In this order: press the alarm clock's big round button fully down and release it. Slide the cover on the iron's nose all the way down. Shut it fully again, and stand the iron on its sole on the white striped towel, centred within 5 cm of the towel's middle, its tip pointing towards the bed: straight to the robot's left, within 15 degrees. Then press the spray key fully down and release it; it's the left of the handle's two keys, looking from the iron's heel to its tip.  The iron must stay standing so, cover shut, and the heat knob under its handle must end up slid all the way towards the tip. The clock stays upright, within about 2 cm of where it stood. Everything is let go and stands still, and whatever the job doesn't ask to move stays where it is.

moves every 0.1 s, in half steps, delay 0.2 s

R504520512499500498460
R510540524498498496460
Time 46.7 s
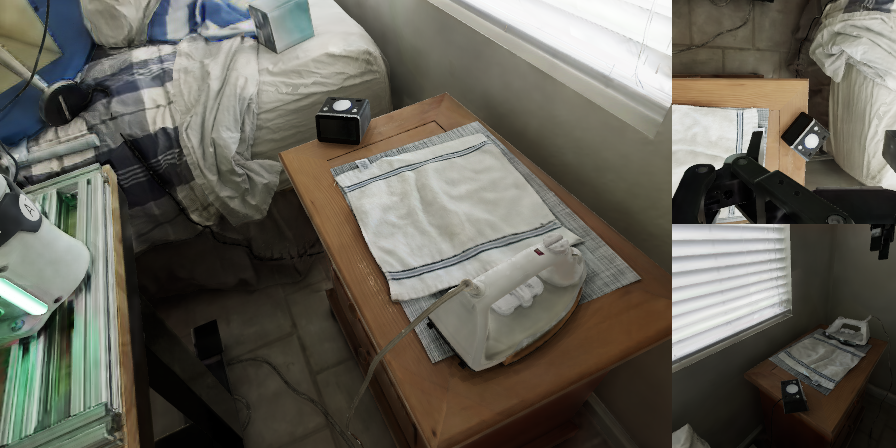C546 R468528396477595520463473589087e378438333

R515564537495498494460
R518580549494498492460
R518584554494498492460
R520586553492498493460
R522586552492498493460
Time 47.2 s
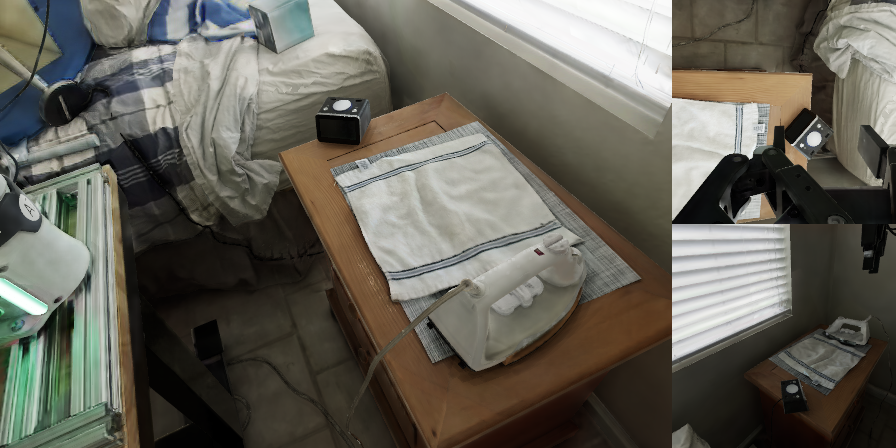C546 R470536401479596518461475588053e381438335

R524584551491498491461
R524586551491500491470
R522586552491500491480
R522584552491500491489
R524584553491498491500
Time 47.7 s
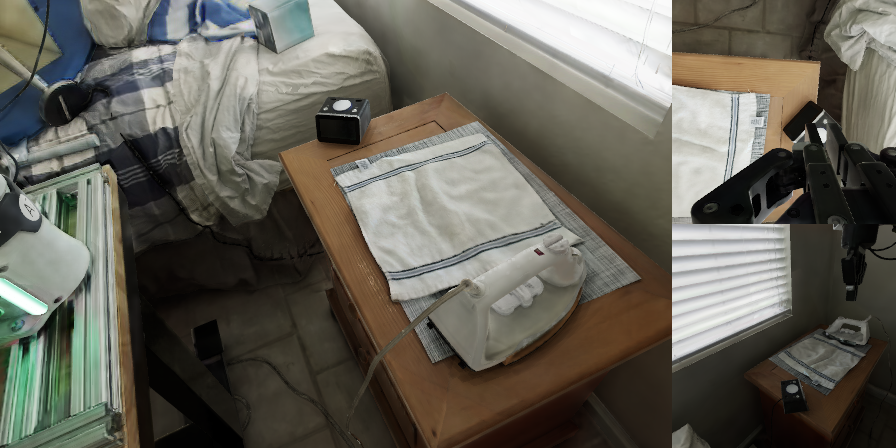C546 R473551410483597514458480588007e391438342

R525584554493498490500
R528582555493498490500
R530582559493500490500
R531582561491500491500
R532582562492500493500
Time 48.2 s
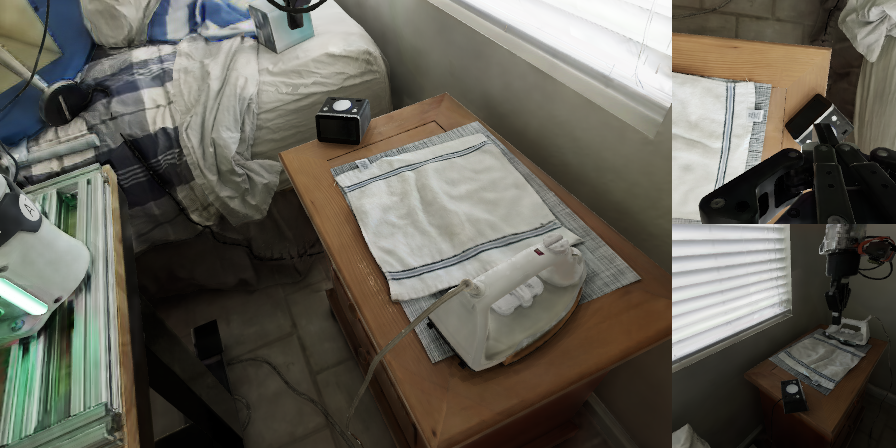C546 R475567418488599510455486588000e402441350

R532584562494498492500
R533584564494498492500
R532584562494500492500
R533586564493500490500
R534586563493500490500
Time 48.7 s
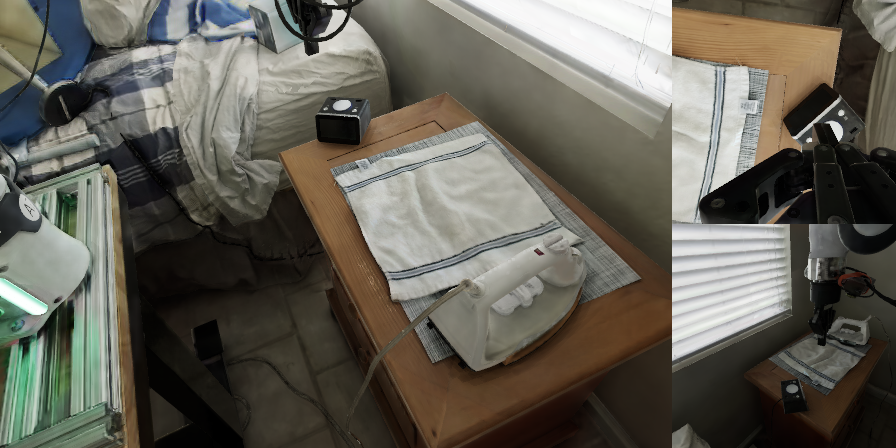C546 R479583427492600506453492588000e413447360

R535586561493500490500
R537588560493500490500
R536584558494500492500
R533568548496500493500
R532560545497500495500
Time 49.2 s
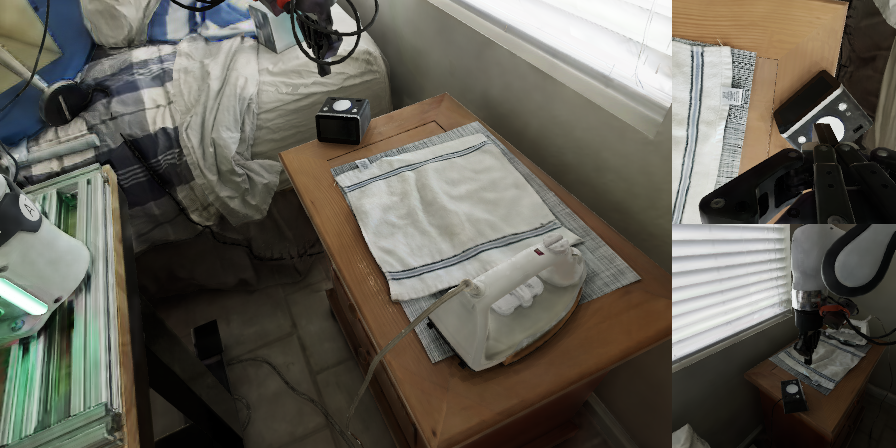C546 R482598436497600502452497588000e422457370

R531550538497502495500
R530544532497502495500
R525534528497502495500
R522530525
R521524523
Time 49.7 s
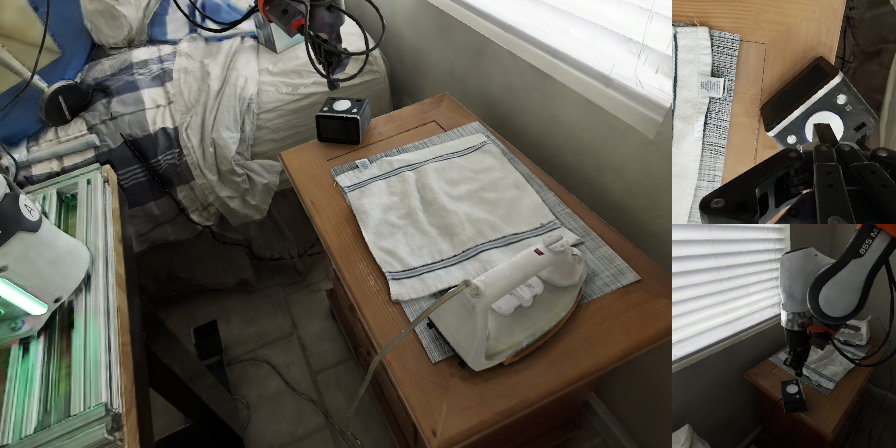C546 R484609442498600501451498587000e427465377

R520520521
R519520520
R518518518
R517520516
R516516514
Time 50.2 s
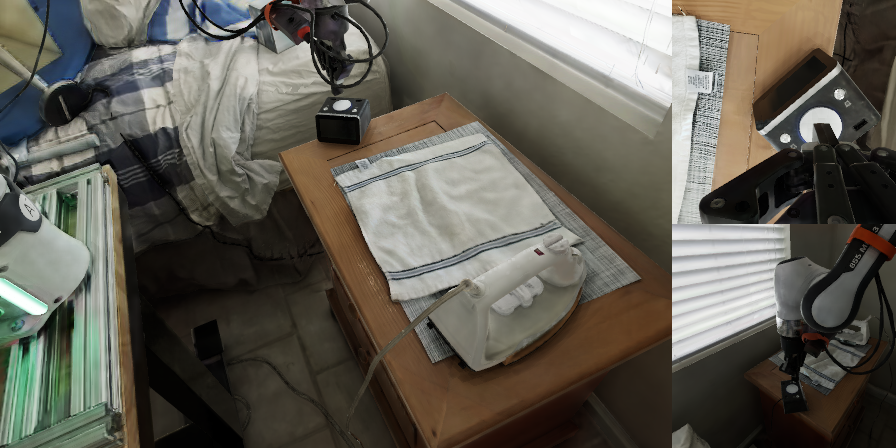C546 R485613445498600500451499587000e429469380

R515512512
R516506510
R515502508
R513500507
R513500507
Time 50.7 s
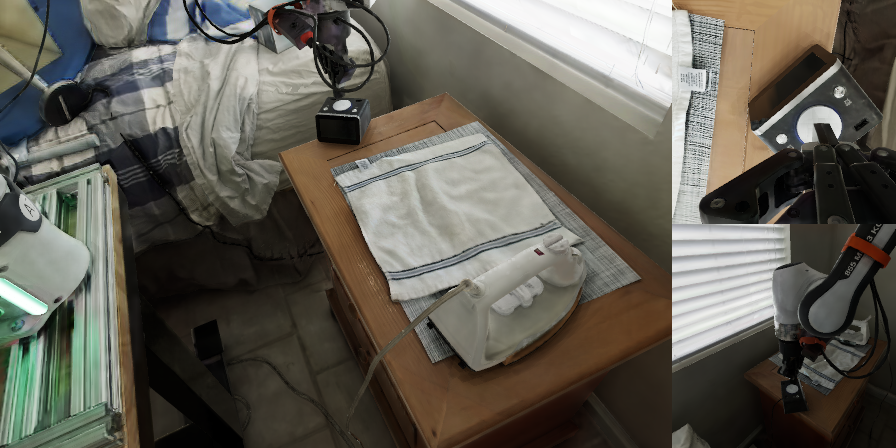C546 R486615446498600500452499587000e430471381

R510500506
R506502504
R503502501
hold
hold
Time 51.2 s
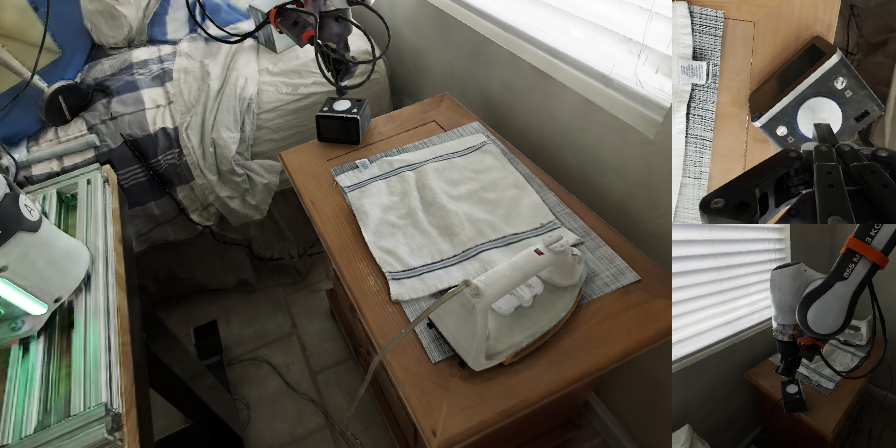C546 R487615447500600500452500588000e430472382

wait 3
R496512502
R495524503
R492534502
R491538500
R494530501
R497524499
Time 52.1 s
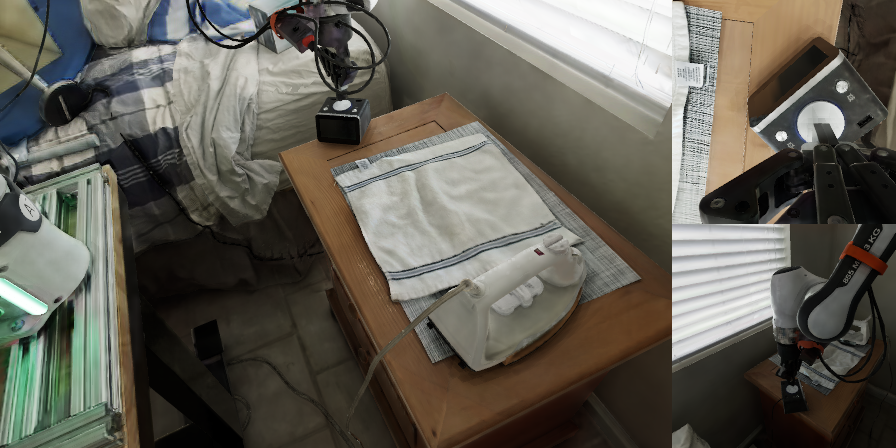C546 R487618446500600500452500588000e430473383

R499520498
R499518498
R498522496
R496526496
R496532496
R496528496
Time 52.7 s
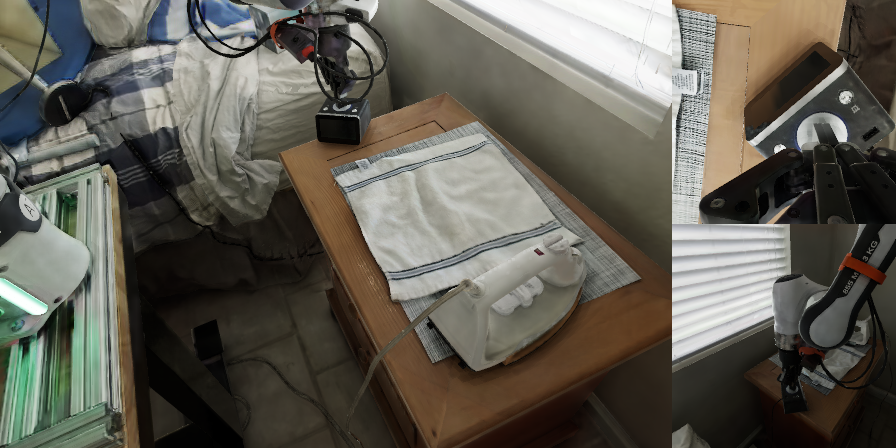C546 R486621446500600500452500588000e431475384

R496528496
R496528496
R496528496
R496528496
R496528496
R496528496
R496528496
R496528496
R496504496
R496480496
R497452490
R500424482
R508420453495500498500
R512426422487500497500
R512440409486498498500
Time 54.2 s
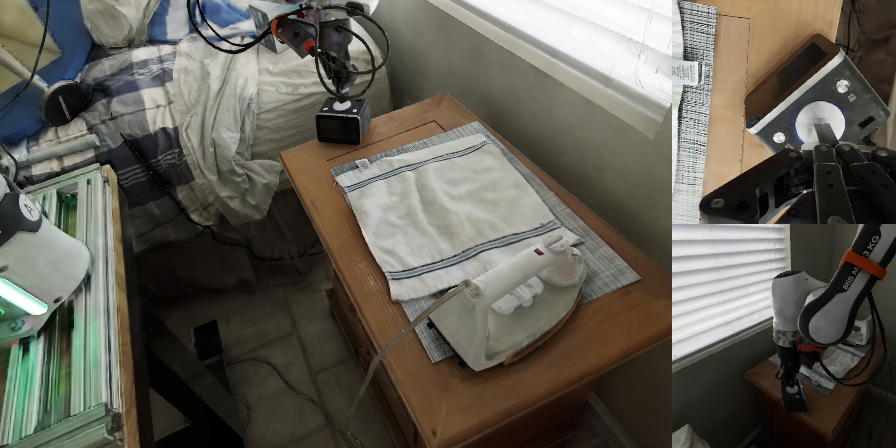C546 R488618447501600501452500588000e430473383

R513458397485498497500
R512468395485498497500
R512476391483498497500
R502478416487500500500
R502478416488500499500
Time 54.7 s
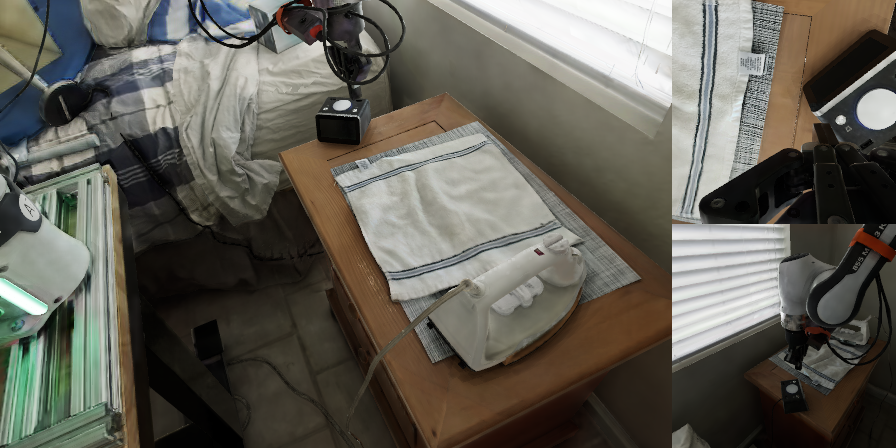C546 R495611434506600494452509588000e428467379

R503476413486498498500
R510476401485498497500
R502476420487500497500
R502476420488500499500
R503476418487500497500
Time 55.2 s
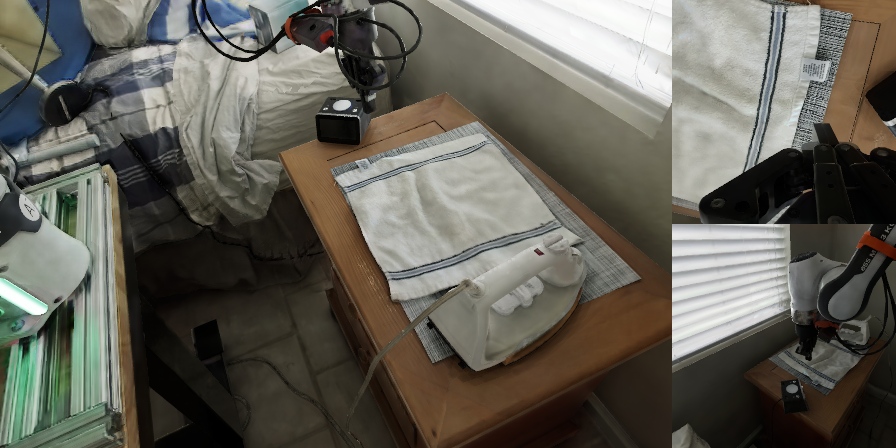C546 R501610419510599486453517586000e428465377

R509476408487500496500
R502478425490500498500
R503478422490502498500
R505480421489500496500
R510480410487500496500
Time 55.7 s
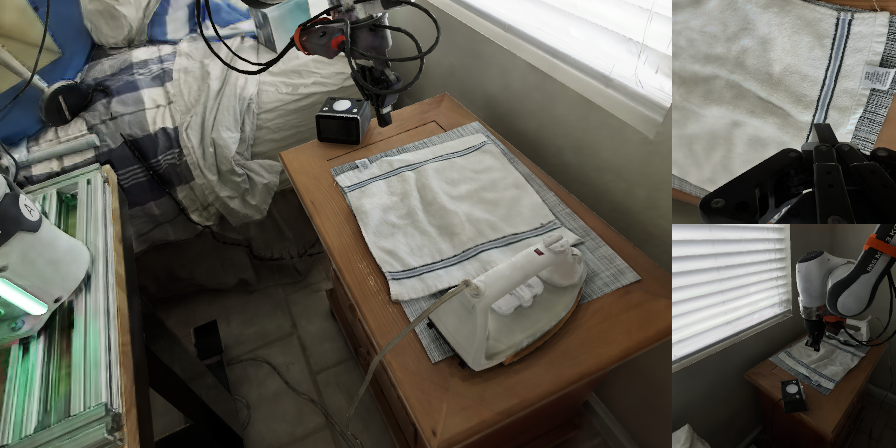C546 R507609406513597479454525585000e428464375

R502482429490500498500
R504482428492500497500
R507480425491500496500
R512480413488500495500
R503482431492500497500
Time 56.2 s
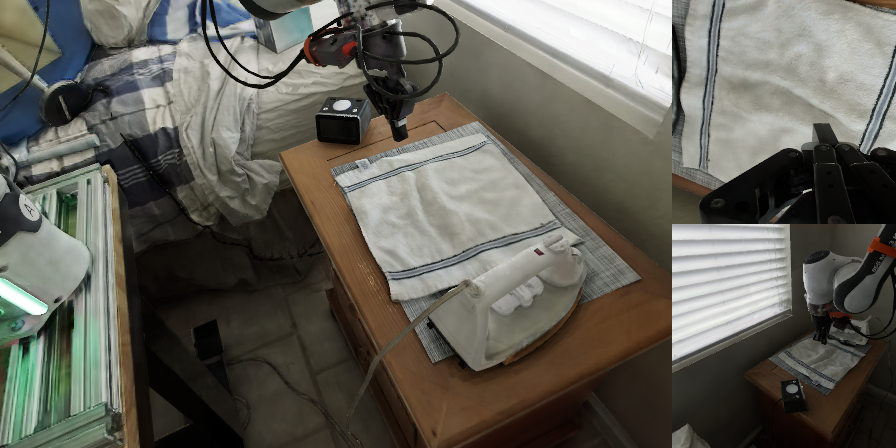C546 R512607394516595472455532583000e428463374

R503484431492500497500
R506486428492500497500
R511486416491500496500
R504488433494500496500
R506490432492500497500
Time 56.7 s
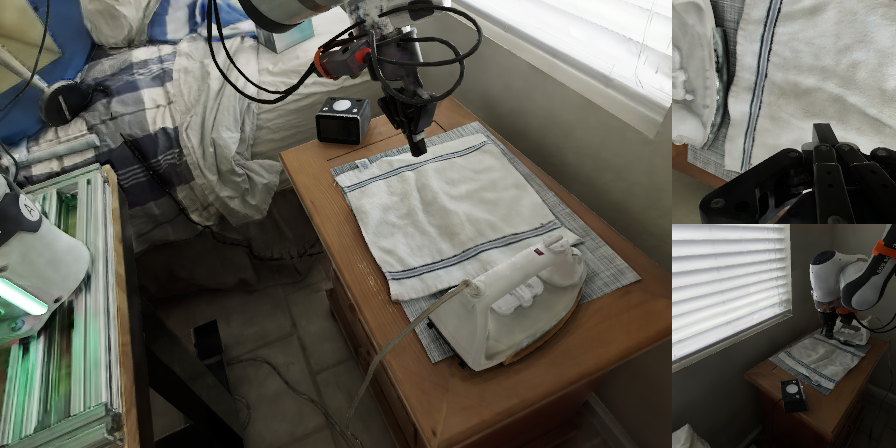C546 R518605379520591464456541580000e429463372

R509492428491500496500
R515492419489502496500
R508498436492502497500
R510502432492500497500
R515504427492500497500
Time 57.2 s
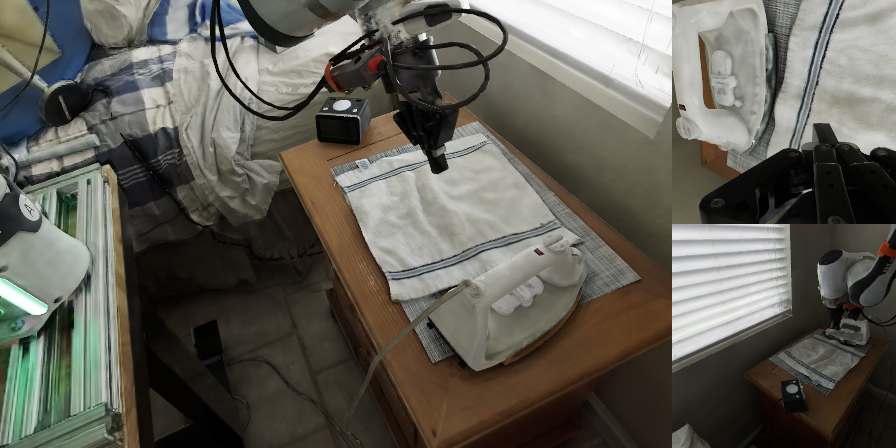C546 R523603365523588458458548577000e430463371

R518506421491500496500
R517510424492500497500
R516514434
R510518445
R510518457
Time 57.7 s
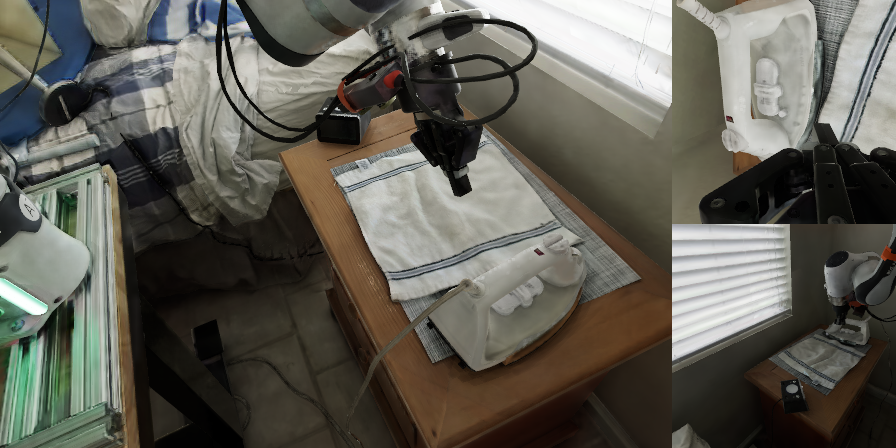C546 R528602352526584453460554574000e432464371

R511516463
R511514468
R509512473
R507512474
R508512476
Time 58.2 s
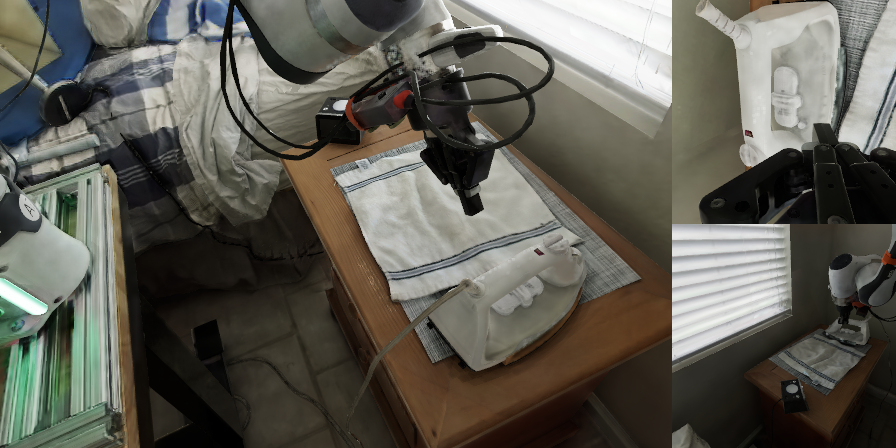C546 R530604345527584452461555574000e434466370

R507514474
R508514476
R503512480
R502510486
R500508491
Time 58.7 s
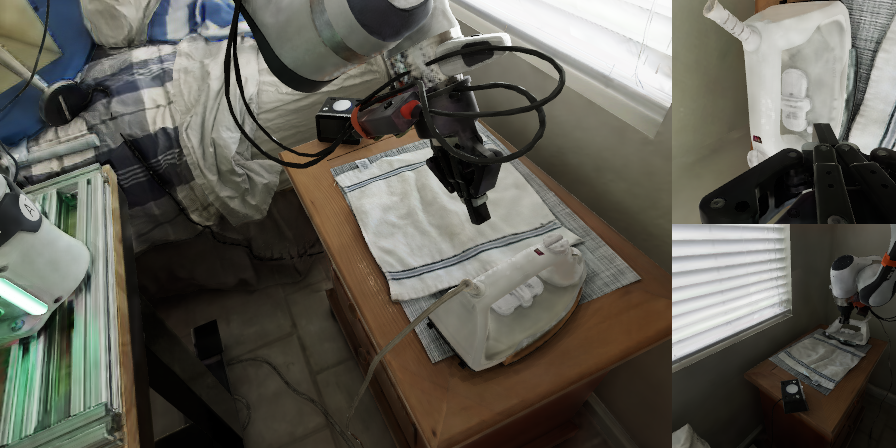C546 R532605342527584452461555574000e436467369

R500506491
R498506492
R499506494
R498506496
R498504501
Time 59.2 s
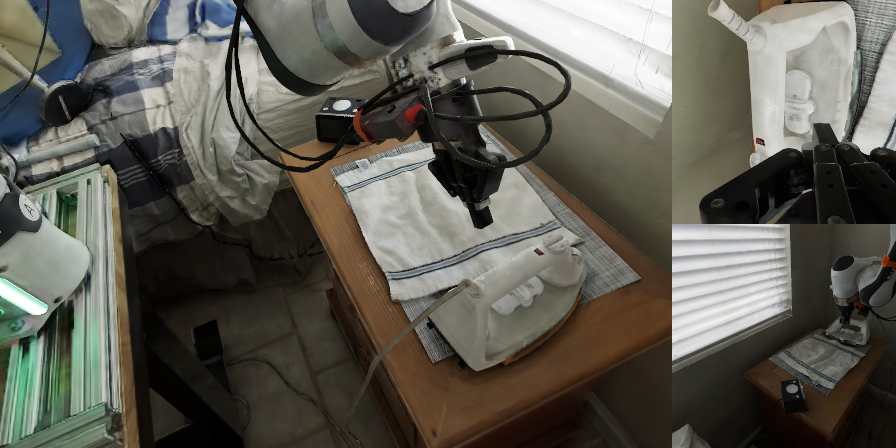C546 R532605341526584452460555574000e436468369

R497504504
R498502505
R500500504
hold
hold
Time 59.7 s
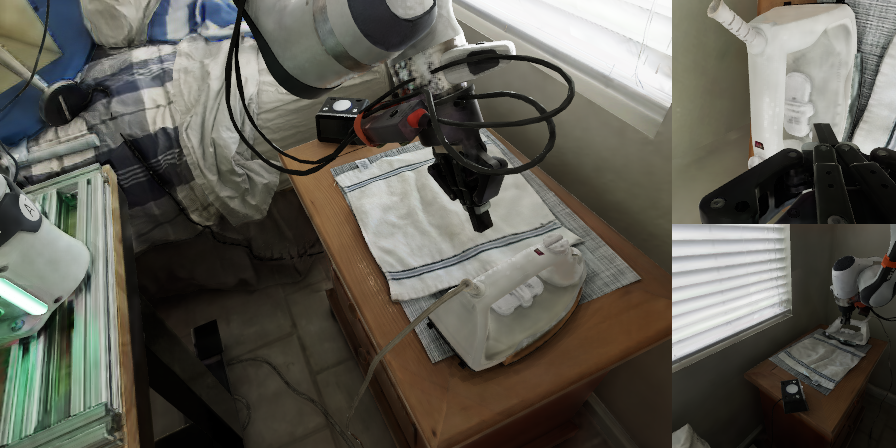C546 R532606340526584453459554573000e437468368

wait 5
R506520490
R515540481
R524562472499502498500
R529574469
R529570474
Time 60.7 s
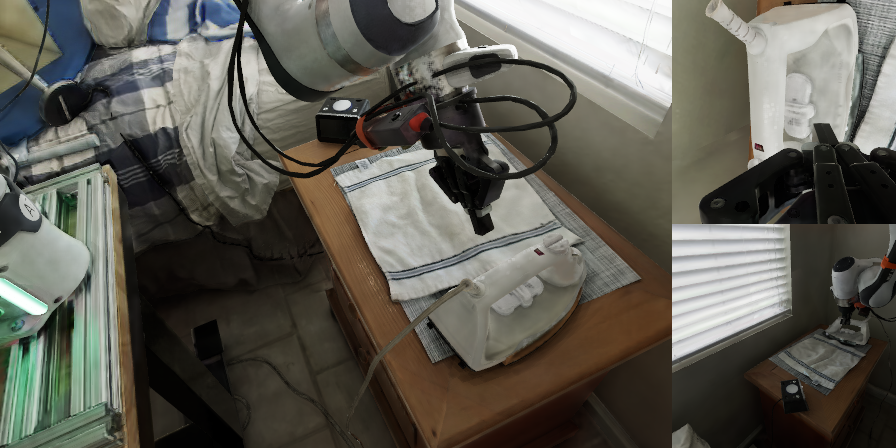C546 R533607339526584452459554574000e438469368

R528562479
R528552484
R524538490
R521530492
R517526494
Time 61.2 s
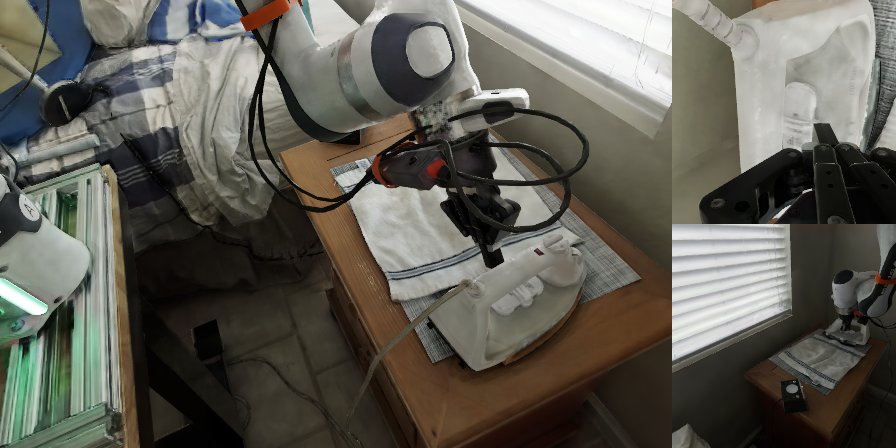C546 R536618334525584452459554573000e445478369

R514522493
R512518496
R512518496
R512518496
R511520495
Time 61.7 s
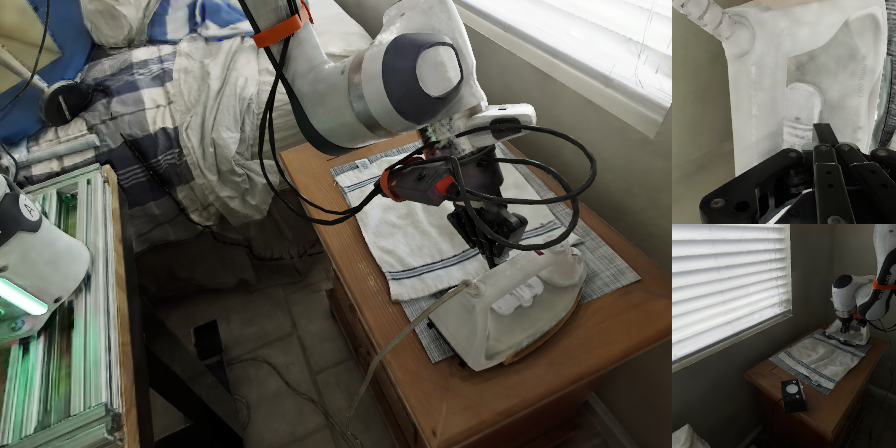C546 R538622332525584452459555573000e447482369

R511520495
R509516495
R507512496
R507512496
R505512497
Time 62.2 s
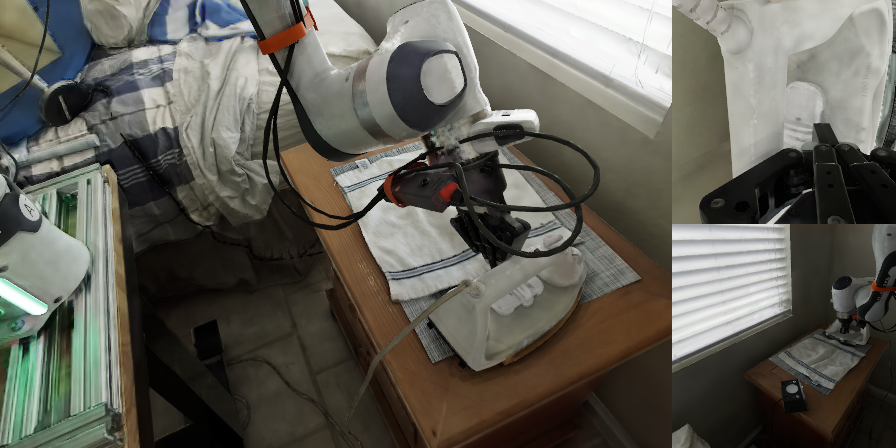C546 R539623332526584452459555573000e448484369

R505512497
R505512497
R504512496
R502512495
R501512493
R507512496
R512512501
R515510503
R517510503
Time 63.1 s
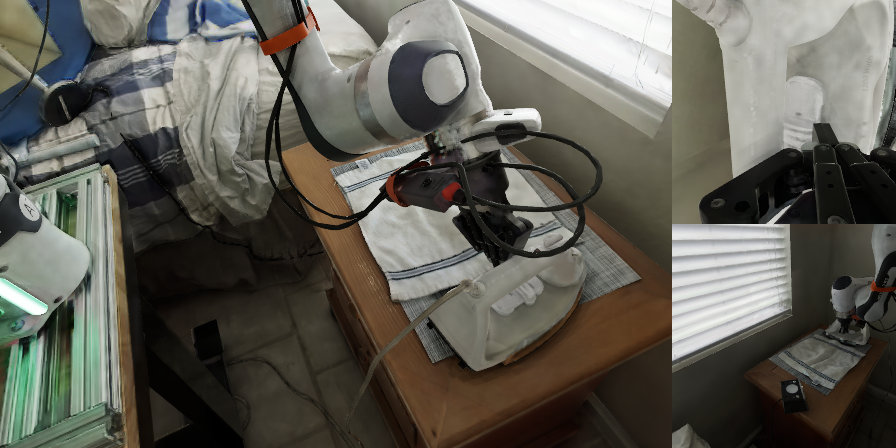C546 R540623332526584452460554574000e448484369

R515510503
R515510503
R516510505
R515510503
R508508498
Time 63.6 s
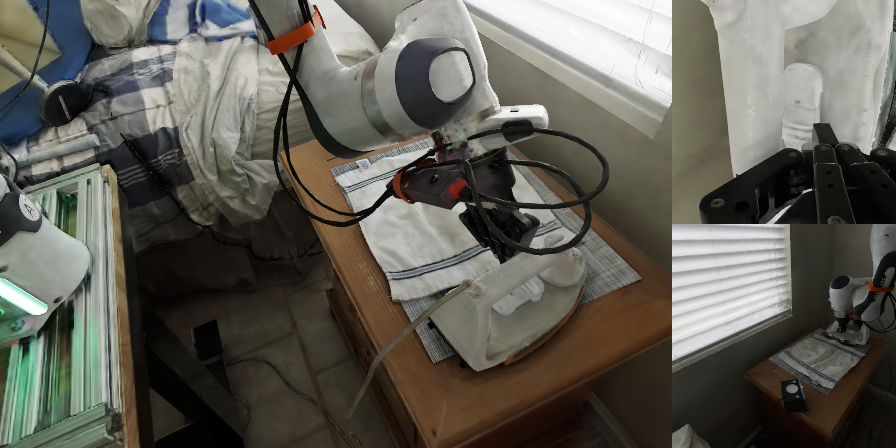C546 R542623333527584453461554575000e449485368

R504508496
R504508494
R502508495
R502508495
R504508494
R502508495
R498490505
R492472515
R497454529501500506500
R501438542505500509500
R524434551516500514500
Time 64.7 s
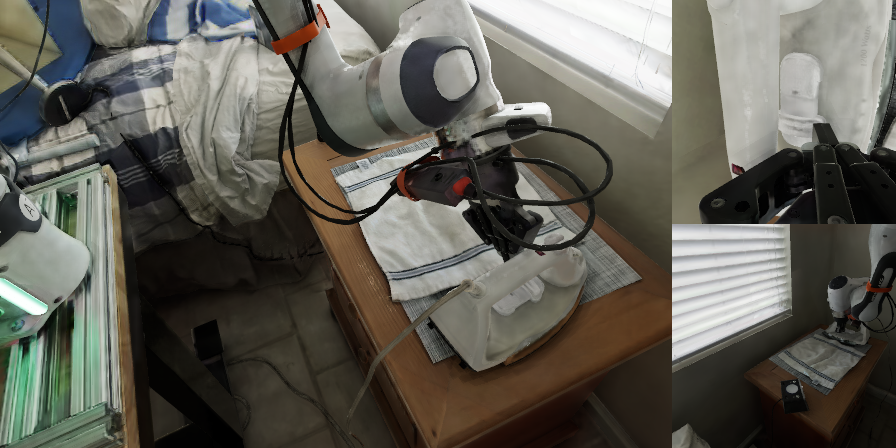C546 R544623335527584453461554575000e450485367

R546438551525500519500
R550448537527500518500
R565460523531498522500
R573474519537498524500
R556484517528496520500
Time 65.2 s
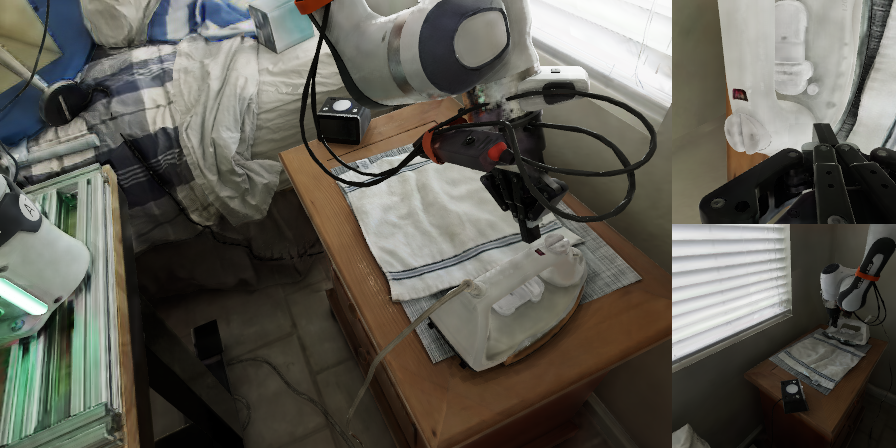C546 R551617343521591464459542581000e451482359

R564496510531496520500
R564512510533496521500
R552518514528496520500
R546526502526496516540
R535534494522494516540
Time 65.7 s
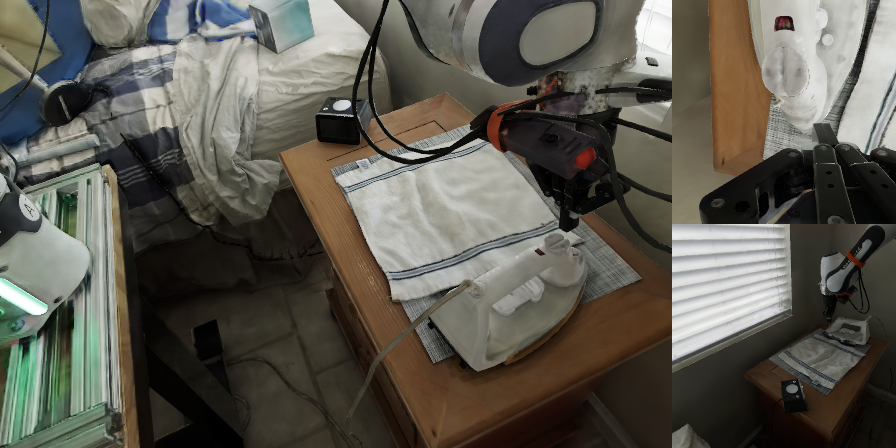C546 R562614344509598485456518588000e457486344

R521530498516494514540
R513530498512494510540
R505526502508494507540
R498524505506494508533
R496516509504494507524
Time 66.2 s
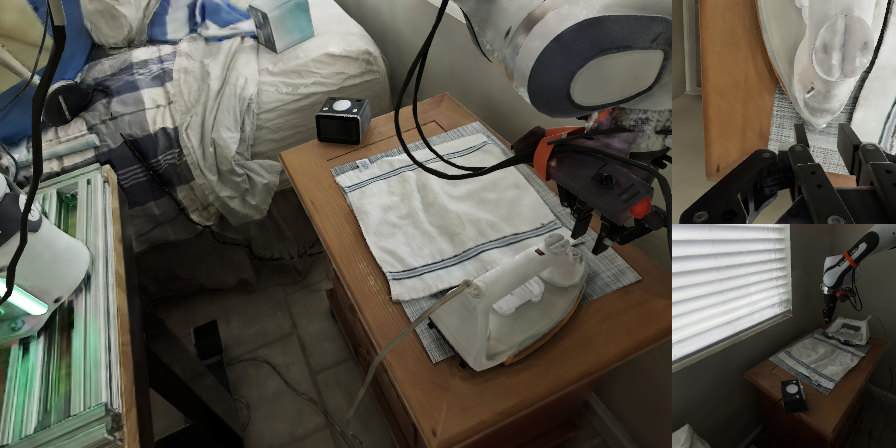C546 R567619340503600497455504589033e461496335

R491512509503496505515
R489510510500496504507
R485512510500496504500
R485512510500494504500
R485512510499494503500
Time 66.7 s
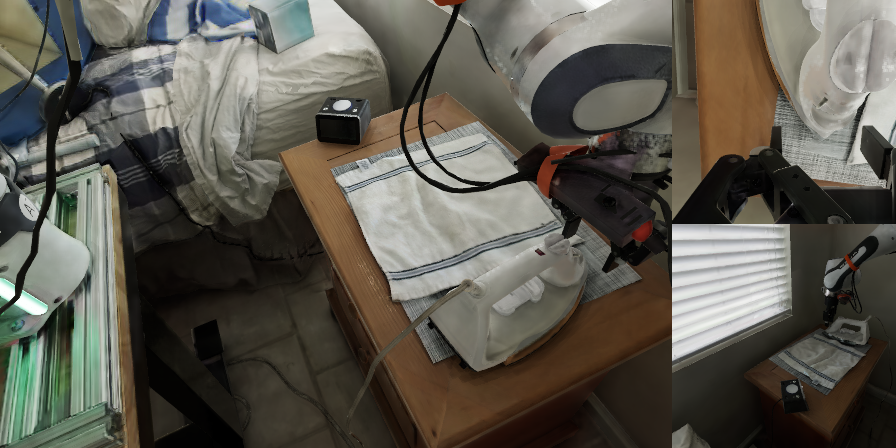C546 R567622339501600500455500589062e462500334

R487508509499494503500
R489504510
R492500511
R493498513
R493498513
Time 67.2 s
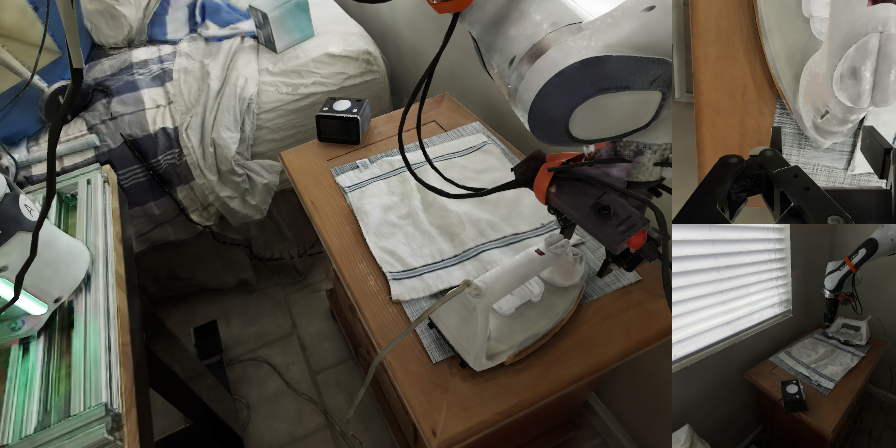C546 R566624338500600500455500589062e462501333

R492498511
R493498508
R494498505
R495498503
R496496500
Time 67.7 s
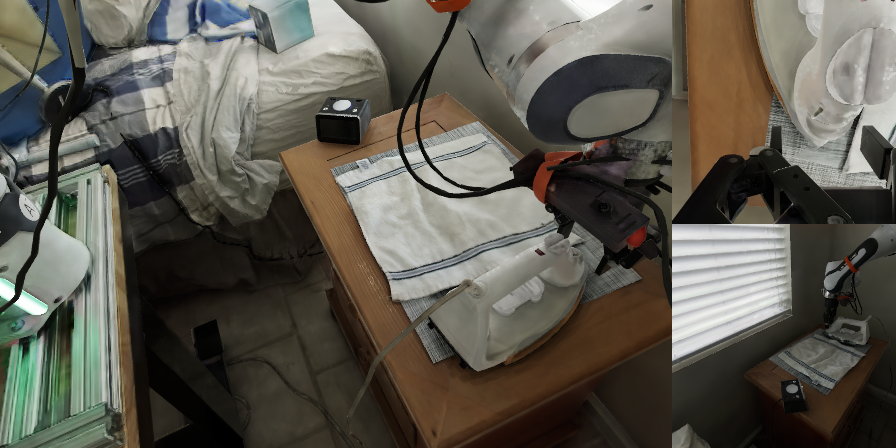C546 R566625340500600501453499588062e462501334

R496496496
R497496495
R496494493
R497494495
R499494498
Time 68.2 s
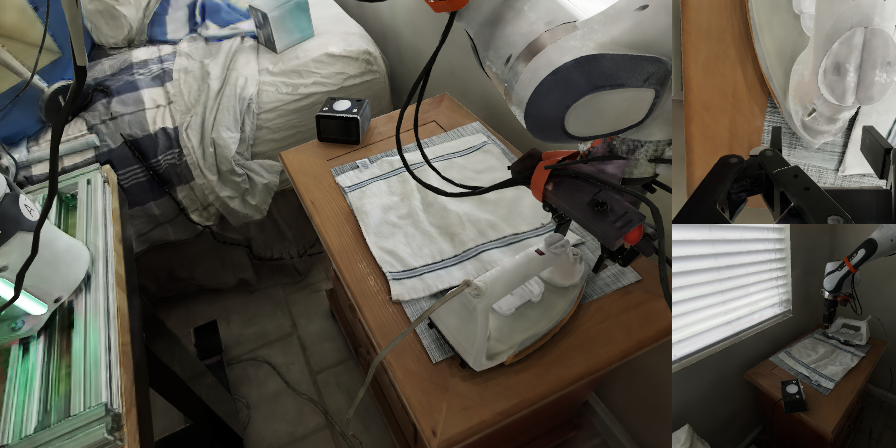C546 R565625340500600500452500588062e462501334

R498496501
hold
hold
hold
hold
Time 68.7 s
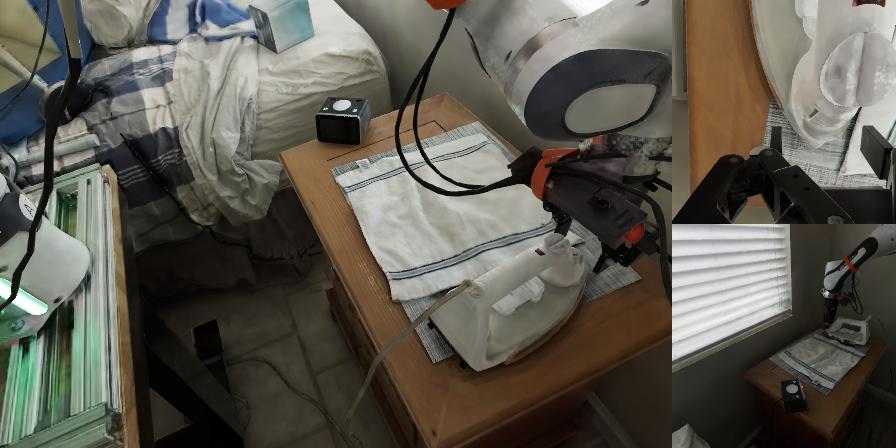C546 R565624340500600500452500588062e462500334

hold
hold
R503500501500502500460
R502500499500500500460
R502500499500500500460
R502500499500500500460
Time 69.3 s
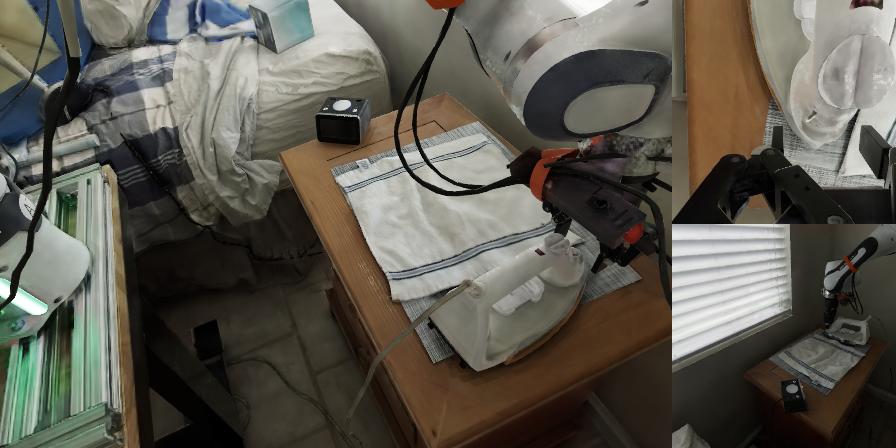C546 R565624340500600500452500588055e462500334

R502500499500500500460
R502500499500500500468
R502500499500500500469
R502500499500500500469
hold
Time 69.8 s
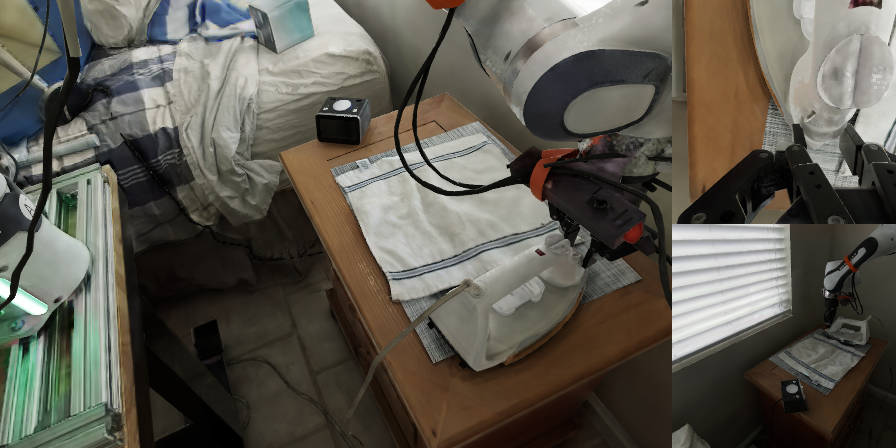C546 R565624340500600500453500588032e462500334

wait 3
R505508502
R512514505
R514520506
R518524509
R521526510
R521530510
R523532511
R523532511
R521526510
R517522507
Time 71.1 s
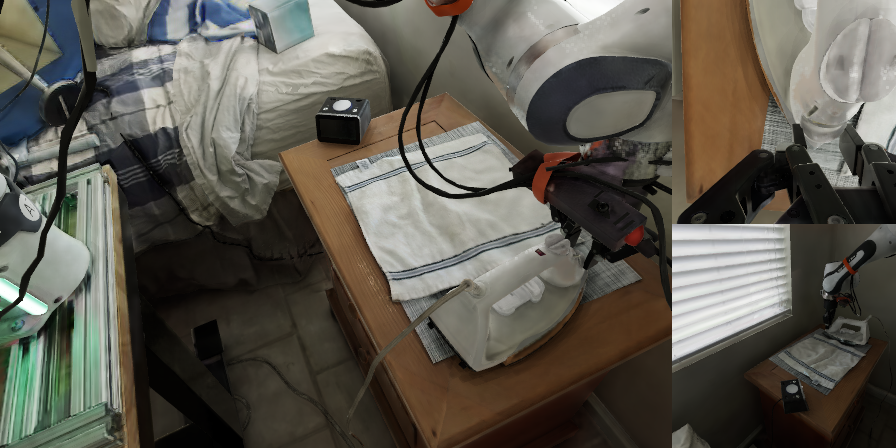C546 R566626340500600500452500588032e463502335

R514518506
R512514505
R512514505
R511512504
R511512504
